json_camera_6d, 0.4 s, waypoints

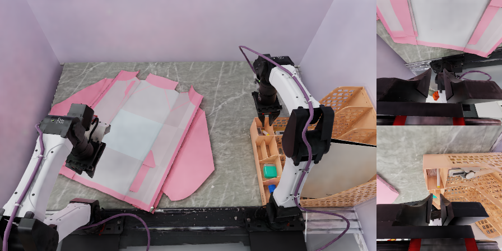R 285 -14 950, 15 52 84, 99 -14 -10, 21. L -318 144 818, -6 44 90, 96 26 -6, 34. Camera 937, 2 -52 -86
{"right": {"position": [0.285, -0.014, 0.950], "rotation": [-0.064, -0.840, 0.539, 0.986, -0.137, -0.096], "gripper": 0.021}, "left": {"position": [-0.318, 0.144, 0.818], "rotation": [0.261, -0.860, 0.439, 0.963, 0.263, -0.059], "gripper": 0.034}}

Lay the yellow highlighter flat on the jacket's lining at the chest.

{"right": {"position": [0.285, -0.014, 0.950], "rotation": [-0.064, -0.840, 0.539, 0.986, -0.137, -0.096], "gripper": 0.021}, "left": {"position": [-0.317, 0.124, 0.831], "rotation": [0.324, -0.877, 0.355, 0.945, 0.286, -0.157], "gripper": 0.034}}
